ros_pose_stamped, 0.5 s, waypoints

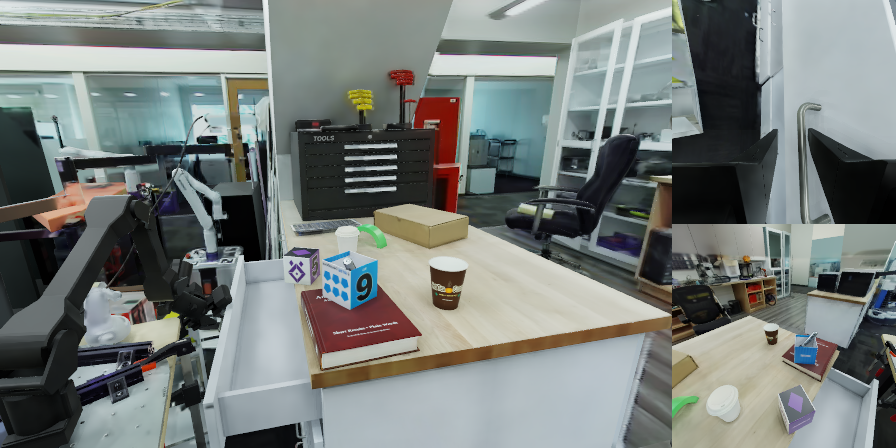R 219 466 -116, 55 44 -71, 82 -15 55, 27. Camera 246 -472 414, 35 90 -27, 93 -37 -3
pose: {position: {x: 0.2194, y: 0.4664, z: -0.1157}, orientation: {x: 0.655, y: 0.652, z: 0.380, w: 0.041}}
gripper: {position: 0.0269}

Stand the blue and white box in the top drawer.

pose: {position: {x: 0.2286, y: 0.4517, z: -0.0065}, orientation: {x: 0.672, y: 0.637, z: 0.377, w: 0.030}}
gripper: {position: 0.0263}
